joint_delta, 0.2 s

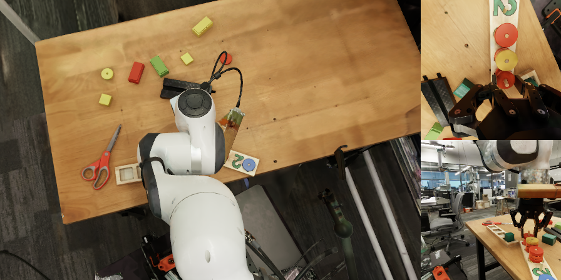R joints -21 -13 2 -155 4 143 -65, 379 -122 50, 1 1 -100, -68 73 1, 37. Camera 119 -40 1118, 23 -11 -97, -44 -90 0

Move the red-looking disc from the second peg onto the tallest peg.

R495504502500483503505463
